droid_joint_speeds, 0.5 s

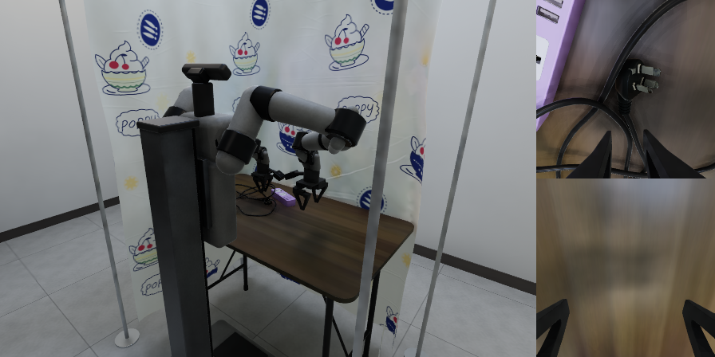R joints -55 74 -75 -142 -6 58 -59, 294 -187 135, -2 0 -100, 100 -3 -2, 89. L joints -40 46 -60 -114 -24 58 -72, 423 143 62, 0 0 -100, -100 -7 0, 25. Camera -645 -751 628, 73 59 -34, 63 -78 0

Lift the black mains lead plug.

[0.00, 0.00, 0.00, 0.00, 0.00, 0.00, 0.00, 0.01, 0.08, -0.07, -0.01, 0.11, -0.05, -0.05, 0.07, 0.72]
